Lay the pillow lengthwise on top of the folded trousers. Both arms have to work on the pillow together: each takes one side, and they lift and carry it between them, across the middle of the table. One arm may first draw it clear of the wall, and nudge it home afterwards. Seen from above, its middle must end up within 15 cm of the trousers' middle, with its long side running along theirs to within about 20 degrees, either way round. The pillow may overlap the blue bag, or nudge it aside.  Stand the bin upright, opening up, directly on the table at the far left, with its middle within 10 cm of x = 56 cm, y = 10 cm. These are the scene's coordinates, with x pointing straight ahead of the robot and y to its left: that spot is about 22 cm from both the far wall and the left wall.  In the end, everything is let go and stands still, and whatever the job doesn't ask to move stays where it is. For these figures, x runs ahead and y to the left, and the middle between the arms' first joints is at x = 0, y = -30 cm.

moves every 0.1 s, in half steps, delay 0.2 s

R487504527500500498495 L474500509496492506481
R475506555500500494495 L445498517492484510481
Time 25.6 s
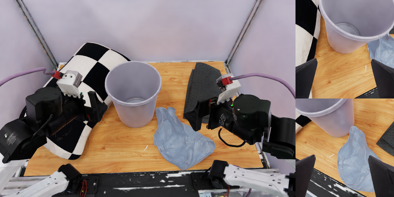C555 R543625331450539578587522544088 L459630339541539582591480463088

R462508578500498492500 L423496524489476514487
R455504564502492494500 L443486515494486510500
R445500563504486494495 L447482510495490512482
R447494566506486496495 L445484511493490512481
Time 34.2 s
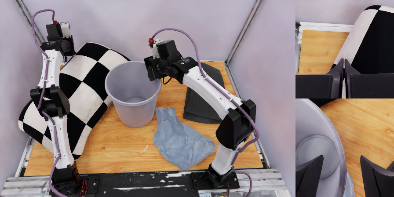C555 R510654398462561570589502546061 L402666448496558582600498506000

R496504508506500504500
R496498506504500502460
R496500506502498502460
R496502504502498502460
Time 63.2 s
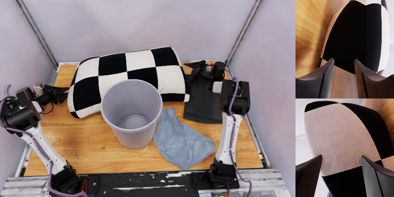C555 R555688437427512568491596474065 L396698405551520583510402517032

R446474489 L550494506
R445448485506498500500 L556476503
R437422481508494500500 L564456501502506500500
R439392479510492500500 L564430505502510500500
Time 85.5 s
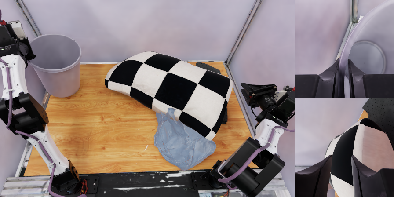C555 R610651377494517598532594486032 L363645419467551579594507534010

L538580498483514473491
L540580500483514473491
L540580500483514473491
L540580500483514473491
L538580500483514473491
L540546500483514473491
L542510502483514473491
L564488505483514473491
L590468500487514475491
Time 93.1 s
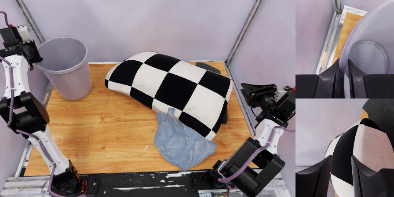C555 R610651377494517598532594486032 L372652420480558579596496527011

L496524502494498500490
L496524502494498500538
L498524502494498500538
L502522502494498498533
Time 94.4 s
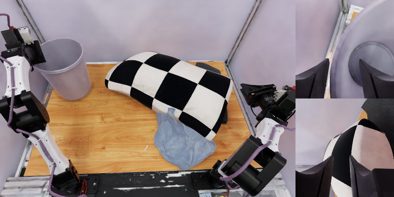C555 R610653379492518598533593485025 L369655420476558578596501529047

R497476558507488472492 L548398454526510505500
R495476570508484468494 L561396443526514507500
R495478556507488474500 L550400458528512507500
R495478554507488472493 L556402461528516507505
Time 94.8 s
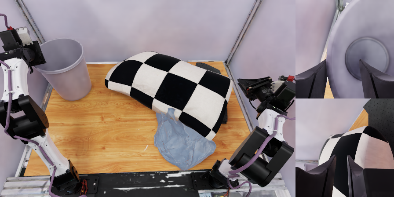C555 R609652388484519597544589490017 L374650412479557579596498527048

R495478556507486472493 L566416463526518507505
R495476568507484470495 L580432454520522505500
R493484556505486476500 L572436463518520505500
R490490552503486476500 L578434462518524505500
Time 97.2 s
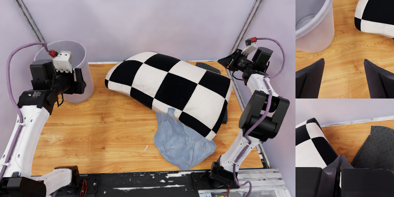C555 R593656425453520586580552532000 L434647374519550584598498479064

R458496536517478479500 L557488483516506499507
R454494542519474477500 L571498477514510499505
R458498532515478481500 L557492483514508499500
R457506530513476483500 L555490487514506497500
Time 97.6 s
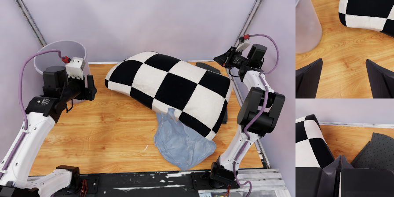C555 R589656431447519583581542542000 L445651369526550582596498471070

R457508530513476483500 L557490489514504497500
R452506538515474481500 L573498483514508497500
R457506528511478484500 L559490487514506497500
R453508526509478482500 L554488493514502495500
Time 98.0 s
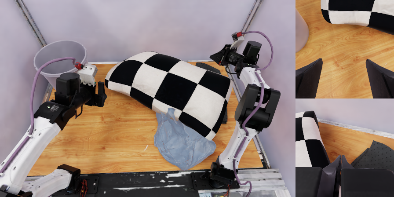C555 R586658435442519580580534550000 L454654366531551581594499465070

R455506528511478482500 L558488497516500493500
R450506534513474481500 L576494496514502493500
R455510526509478484500 L560494499512500495500
R453518524507476484500 L560498507510498494500
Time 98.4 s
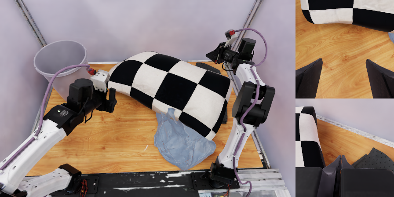C555 R581659440437520575577523559000 L467658362538550578590499457070

R453518524507476482500 L562500507512498495500
R450516532511474480500 L580506504510502492500
R455516522509476484500 L564500505510500492500
R455532514505474486500 L564498507510498492500
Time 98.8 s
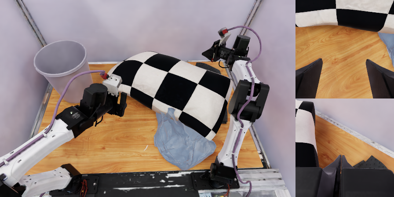C555 R577662445433522571574513566000 L477662360541550577588500453070

R457544510501472486500 L566496507512498491500
R457550514503470486500 L582500502512502491500
R460544508501474488500 L566496505510500490500
R460560494496474490500 L566494507510500490500
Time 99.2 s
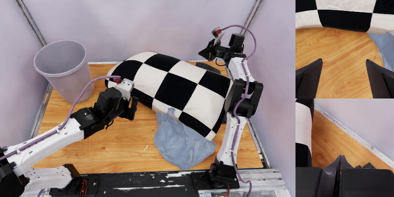C555 R574666449428525565568505573000 L488666359543550575586501450070

R467566486492472492500 L572492507510500490500
R471574487492470492500 L588492504511502488500
R473562487494474494500 L576484506511502488500
R471574479488478493500 L578474512513500485500
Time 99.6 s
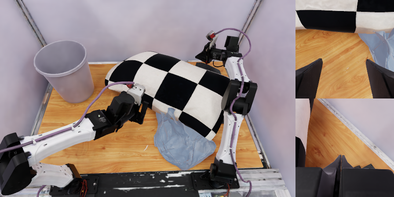C555 R572675450424530558561502579000 L498673357545552572584502446070

R469574475488480491500 L581468516515500483500
R469570479490480490500 L593472516515502481500
R469560483492482492500 L581474514513502483500
R469558483490484492500 L563480519513500485500
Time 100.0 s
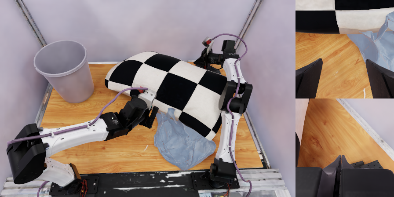C555 R571685449422536552556503583000 L506678356547553571583502444070

R473552483490488492500 L549476526513496483500
R477544485492490492500 L545474530515496483500
R479540485492492492500 L541476528513496483500
R478538489492494494500 L537472526513496485500
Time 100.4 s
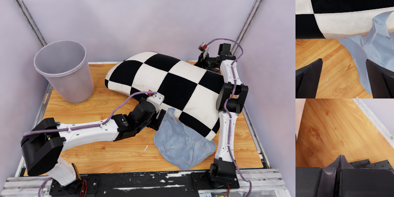C555 R570694447421541546551503586000 L514684357549552570581502442070

R476538491492494494500 L533468524513496485500
R476536491492494496500 L531468521513496485500
R474538491492494496500 L529468521511498486500
R472540491492494496500 L529470521511498486500
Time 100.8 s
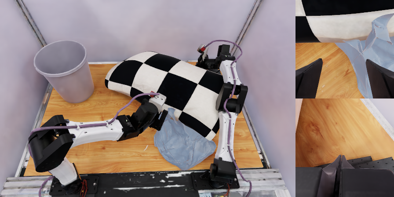C555 R570696447422544545551502586000 L516687358549551570581502442070

R472542491490494496500 L527472519511498488500
R472540491490494498500 L525468519511498488500
R472538491490494500500 L523462517511498486500
R472532491492494500500 L521458517511498486500
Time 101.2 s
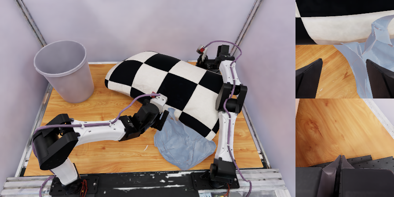C555 R570698447423546545550501586000 L517689359550551570581501442070

R472528491492496500500 L521456515511498486500
R472528493492496502500 L519460515511498488500
R472528493492496502500 L517460515508498490500
R472524493494496502500 L515462513508498490500
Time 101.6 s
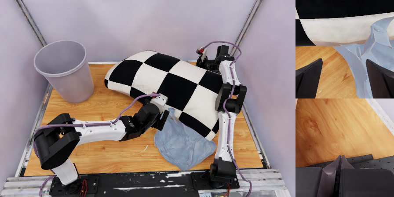C555 R570699446423547544550501586000 L518688360550550571581501442070

R478524493494496502500 L512470511506498492500
R488520493494498502500 L506484504504498496500
R504510498 L500494500
R514500501
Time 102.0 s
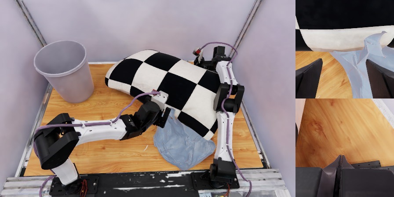C555 R565702445422547540547504588000 L520684361552545573582499442070

R516494501
R514492503
R510492502
R510492502
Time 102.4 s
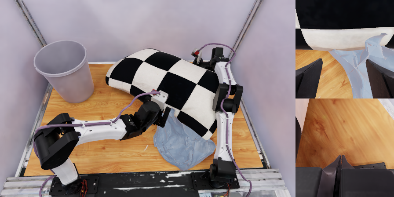C555 R565703445422548540547505588000 L520684362551545573582499443070

R508494500
R506494500
R506496500
R504496498500504500500 L505514524500502500500
R502496494500506500500 L512530551500506500500
R500496492502508500500 L515536559500508500500
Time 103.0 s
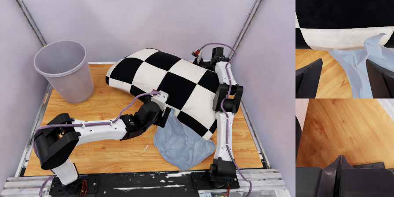C555 R566703445422548540548504588000 L520684361552545573582499443070

R489474485506506498500 L519538561498506502500
R479460483512504497500 L524528553
R469460483514500497500 L528514543
R461464482512498497500 L524508543
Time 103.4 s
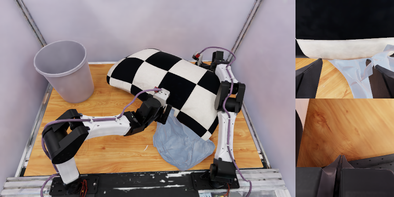C555 R567707442423549541551510585000 L522688367552546572581500441070

R455446484512496497500 L507498530502500494500
R447426477510494498500 L501498522504498492500
R438402465508492500500 L497498516504498490500
R428384457508490500500 L493498512504498490500
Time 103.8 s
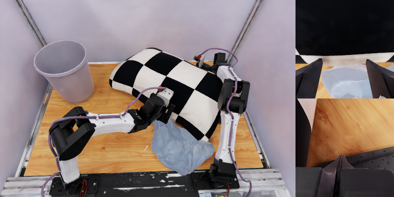C555 R568706438425549545555507583000 L525690369553549569579502439070

R424380456510488500500 L492496510504496490500
R418372454510486502500 L490494510507494488500
R416378452508486504500 L488490509507494488500
R416390450504486504500 L488488507507494488500
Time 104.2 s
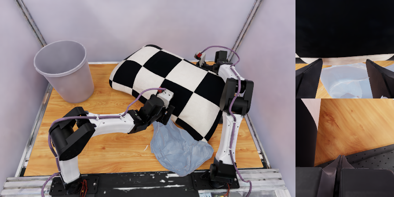C555 R567698435427550547557505582000 L525692368553550568578502437070

R418400448502486506500 L488488507507494488500
R424420452498488506500 L491484512507494488500
R428430451496488508500 L493484512509494488500
R430436453494490508500 L493482512509494488500
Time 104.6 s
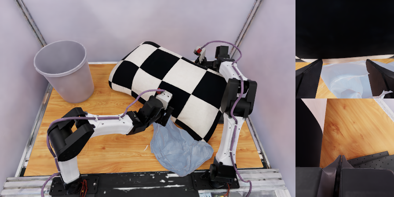C555 R564687433427549548555499583000 L523693366553551568578502437070

R432438451492490508500 L493482512509494486500
R430436451492490508500 L491482512509494488500
R430436451494490508500 L491482512507494488500
R432436451494490508500 L493480512507494488500
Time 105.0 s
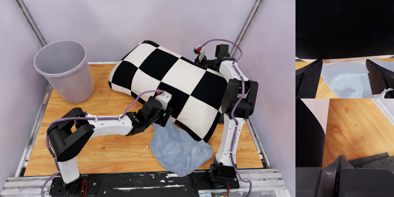C555 R563685432428549548555500583000 L523693366554550568578502437070

R432436451494490508500 L493480512507494488500
R432440453494488508500 L495478512509494488500
R436448453492490510500 L495478512509494486500
R438452455492490510500 L495476514509494486500
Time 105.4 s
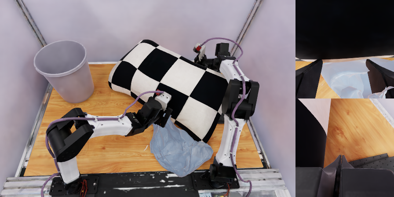C555 R562682431428549549555499583000 L522693365553551568578502437070

R438454457492490508500 L495476516509492486500
R438456459494490508500 L495476516509492488500
R440456459494490508500 L497476516509492488500
R444458461494490508500 L495476518507492488500
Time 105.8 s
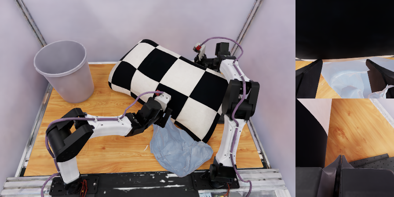C555 R561681431428549549555499583000 L522694365553551568578502437070

R448468463492490508500 L497474518509494486500
R454478466492490508500 L499472518509494486500
R454478466492492508500 L499472516509494486500
R454478466492492508500 L499472516509494486500
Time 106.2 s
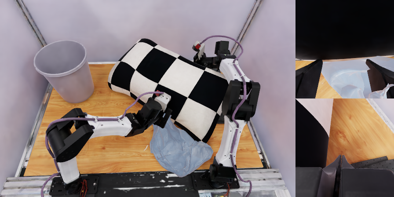C555 R560678430427548549555498584000 L522694365553551568578502438070

R475480471490500508500 L504474534509504486500
R495480474490510508500 L509476555507514484500
R515482475490520506500 L515480565507524484500
R529482473490526506500 L516482577509528484500
R536478464490530506500 L525484571509532484500
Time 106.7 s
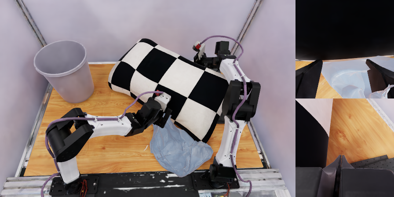C555 R562679430430549551558498581000 L522694366556552565575501434070

R532478451490530506500 L531486562511534484500
R531480437490530506500 L536488548511534484500
R527480431492528506500 L538490536511536484500
R523484429492530508500 L543492532511536486500
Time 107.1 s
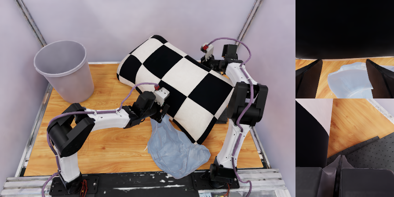C555 R573678426441551562572498570000 L522695372566552554565498424070

R521490429490530508500 L545494530511536484500
R519494433490532510500 L548494534511538484500
R517500437488532509500 L551494532509538484500
R515508439485532511500 L552496537509540486500
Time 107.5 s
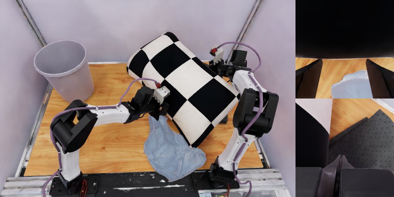C555 R583676418454551573583496556000 L524696374573552544553498415070

R513514443485532513500 L552496537509540486500
R509520444483532513500 L554498539509540486500
R507522446483532515500 L554500539509540486500
R502524452483530515500 L556502543511540488500
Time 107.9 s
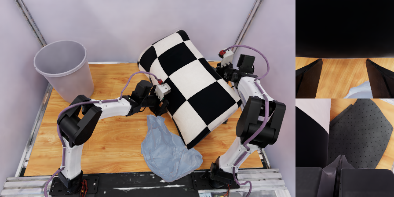C555 R593674412469551580592494539000 L527697379580551531539495408070

R498528454483530515500 L558502545511540488500
R494530452483530515500 L558504541513540489500
R490534449483530517500 L558506535513542489500
R487536437483530517500 L561508519513542489500
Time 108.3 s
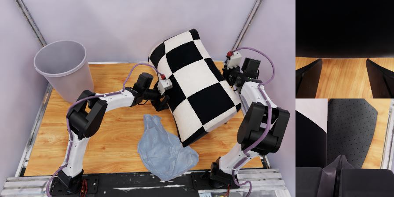C555 R601673408486552584598494520000 L530698386585550517523492403070

R485536429483530519500 L564510507513542489500
R482540425483530519500 L566514501513542489500
R484542421481532519500 L570514503517544489500
R501562444481522519500 L568510507517534489500
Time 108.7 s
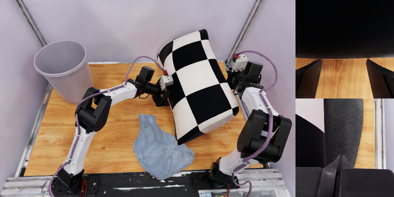C555 R606671401501551586600494502000 L533699389587549502508489401071

R516582467481510519500 L561506513519526489500
R517594485479500519500 L555502513521518487500
R524592491481494517500 L556498509521514487500
R518576493487490513500 L554496505521512489500
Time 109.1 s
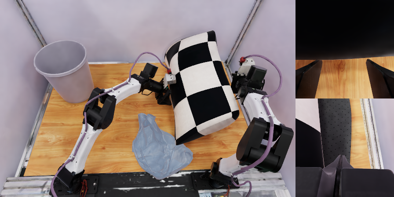C555 R613675396512554584599497488000 L537699391587548492498488401071

R512556497493486512500 L554494499517510489500
R508536500498484508500 L552496496514510491500
R506524504502484504500 L548496494512508491500
R504514506504486502500 L546498492510508492500
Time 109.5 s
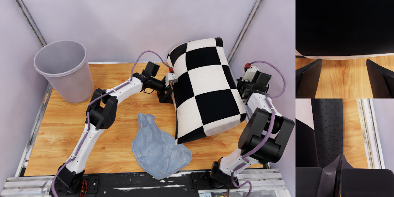C555 R619684394510560579599501487000 L540698393588547493497492400071

R504508510506486500500 L543500490508508492500
R505502512506488500500 L543500490508508492500
R505500514508490500500 L541502488506508494500
R507500514508490498500 L539502488506508494500
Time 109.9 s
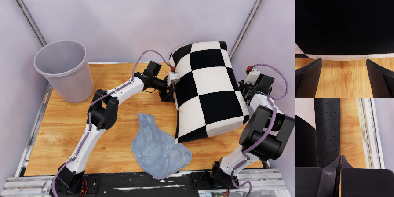C555 R622687393507561579599503489000 L541697394588547494496494400071

R511496517508490496500 L539502486504508494500
R509494516508490496500 L535502486504508494500
R505492516508492496500 L533504486504508494500
R501486518508492496500 L531508485504508494500
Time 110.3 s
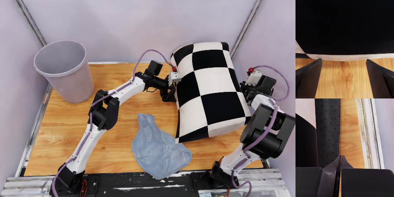C555 R623690392506562578599504489000 L543696394588547495496495400071

R499482520510492496500 L529508483502508494500
R499482520510492496500 L529508483502508494500
R499482520510492496500 L529508483502508494500
R499484518508494496500 L529508483502508494500
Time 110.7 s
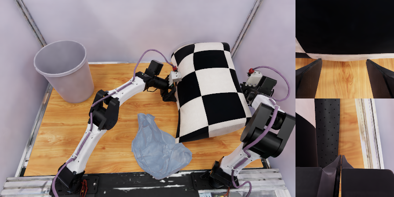C555 R624690392505562578599505490000 L543696394588547495496496400071

R501484516508496496500 L529508483502508494500
R501486514506496496500 L527508483502508494500
R502490510 L527508483502508494500
R500492506 L525508485502508494500
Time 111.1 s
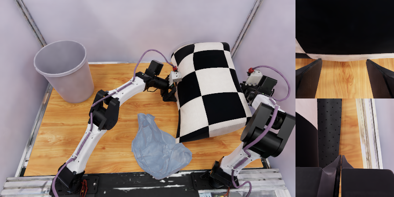C555 R624689394504560580600503493000 L544696394588547495496496400071

L525508485502508494500
L523508485500508496500
L523506485500508496500
L523506485500508496500
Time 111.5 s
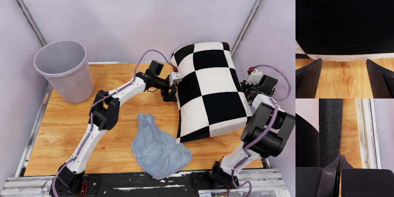C555 R624688395503559581600503494000 L544696394588547495496496400071

L521506485500508496500
R498504498 L521506483500506496500
R498504498 L521506483500506496500
R524488501500504500500 L507502484502498494500
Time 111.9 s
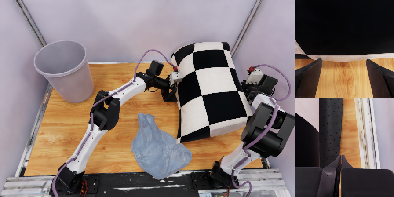C555 R624688395504558581600503494000 L544696394588547495496496400071

R548470504504504500500 L493498488502488494500
R548472504 L493498486502488494500
R544458498504506500500 L482488489500482496500
R537450490504510500500 L476472497500478494500
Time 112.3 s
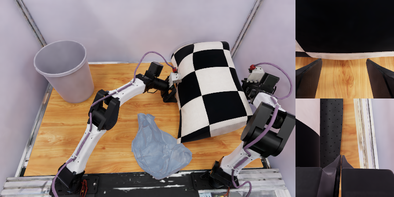C555 R625684397503556583600503495000 L544698394589546497498497400071

R522460491502508502500 L472466501500480494500
R516440495506508500500 L466452506502476492500
R514424493508510500500 L459444510504472492500
R516428491508512498500 L462456504500476494500
